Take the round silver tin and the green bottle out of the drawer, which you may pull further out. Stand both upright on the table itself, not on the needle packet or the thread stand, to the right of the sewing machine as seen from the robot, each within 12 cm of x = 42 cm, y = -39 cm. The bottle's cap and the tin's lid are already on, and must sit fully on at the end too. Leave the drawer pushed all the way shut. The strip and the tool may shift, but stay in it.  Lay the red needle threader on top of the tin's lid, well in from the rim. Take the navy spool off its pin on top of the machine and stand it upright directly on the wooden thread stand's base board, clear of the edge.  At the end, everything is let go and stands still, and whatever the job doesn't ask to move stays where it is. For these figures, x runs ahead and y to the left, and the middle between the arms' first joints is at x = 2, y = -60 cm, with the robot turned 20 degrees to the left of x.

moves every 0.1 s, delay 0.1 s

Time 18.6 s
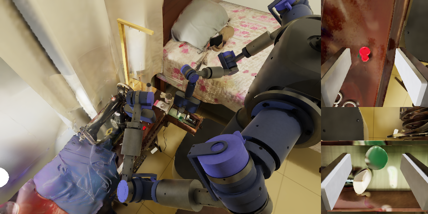C556 R542739388489598482416501555051e622685446 L484713364512598518594495465046e477663268

hold
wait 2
R500504501
R500509501
R500516500
R500521500
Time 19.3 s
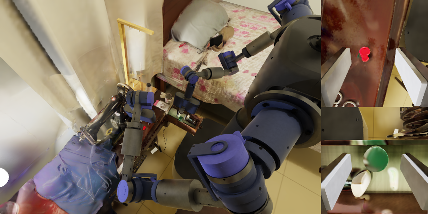C556 R541742388489598482416501555051e623685446 L484713364512598518594495465046e477663268

R501518500
R501513501
R500507500500500500488
R500502500500500500488
R500500500500500500477
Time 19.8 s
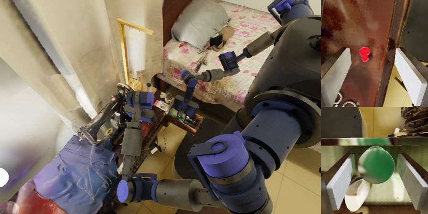C556 R542748388489598482416501555042e624686446 L484713364512598518594495465046e477663268

R500501500500500500481
R500501500500500500490
R500500500500500500491
R500500500500500500491
hold
R500493500
R500486500
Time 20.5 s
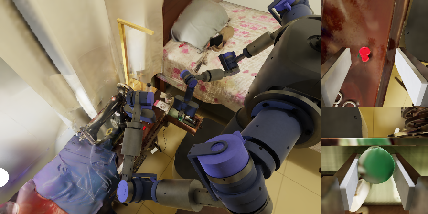C556 R542748388489598482416501555031e624686446 L484713364512598518594495465046e477663268

R500470500
R499456500
R499447500
R499443500
R496444502
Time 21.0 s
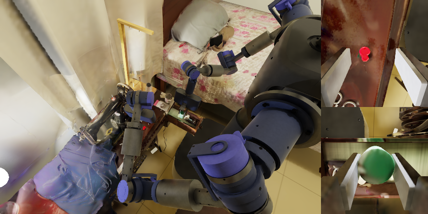C556 R542726389490598482416501554031e618683446 L484713364512598518594495465046e477663268

R493447504
R485465513500509500490
R478479520500518500490
R467490532501526500490
R458497541500530500490e484490509
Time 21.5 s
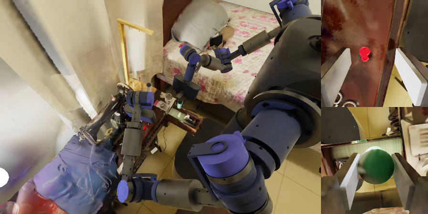C556 R534709395486598484427501569031e608678445 L484713364512598518594495465046e477663268

R454499545500531500490e483488510
R454499546501532500490
R456499543500531500490
R458499540500529500490
R469506530500522500490
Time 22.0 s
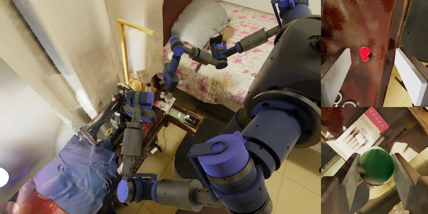C556 R509709421481598496483501599031e600672448 L484713364512598518594495465046e477663268

R479513519500514500490
R490524509500507500490
R496531503
R500528501e507506506
R501520501e504503507
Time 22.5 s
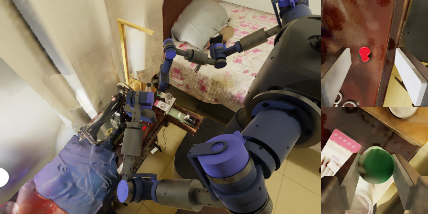C556 R503719425480598498496501600031e598670447 L484713364512598518594495465046e477663268

R500509501
hold
hold
hold
R500504499
R501507499
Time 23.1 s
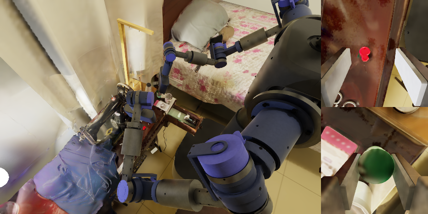C556 R503723426480598498496501600031e600671449 L484713364512598518594495465046e477663268

R501508499
R500508499
R500505499
hold
R500500501500500500515
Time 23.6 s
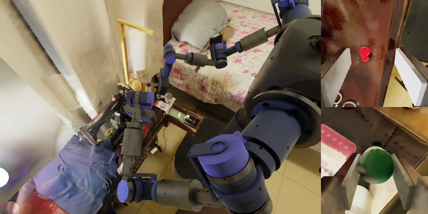C556 R503726425480598498496501600031e600672449 L484713364512598518594495465046e477663268

R500500500500500500515
R500500500500500500506
Re499499505
Re499499505
hold
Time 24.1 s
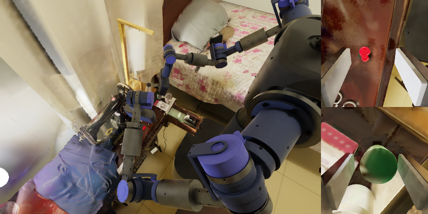C556 R504727425480598498496501600045e600672449 L484713364512598518594495465046e477663268

hold
hold
R500494500
R500487500
R501477500
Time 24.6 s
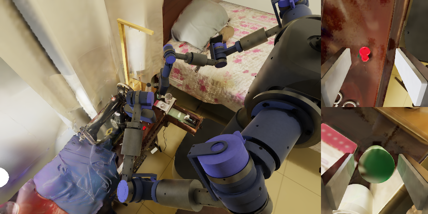C556 R504725425480598498496501600045e600672450 L484713364512598518594495465046e477663268

R502469499
R506478495500493500500
R511489492501486500500
R520497487501479499489
R527500482500473499489
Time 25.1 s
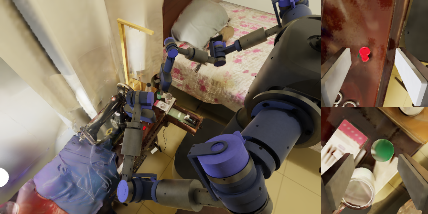C556 R507715423481598496481500598042e599671452 L484713364512598518594495465046e477663268

R530501481500471499489
R531501480501470499492
R531502480501470499489
R530503480501470499491
R533505477501474500491
